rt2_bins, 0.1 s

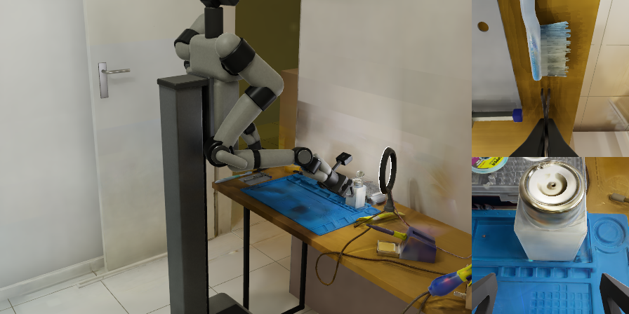R 400 -269 76, 76 -4 -65, -5 -100 0, 73. L 416 211 13, 27 0 -96, 3 100 1, 2. Base. Camera -981 -1383 837, 58 74 -34, 78 -62 0

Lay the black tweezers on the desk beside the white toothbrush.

0 128 128 128 128 128 128 46 128 128 127 128 128 128 202 128 128 128
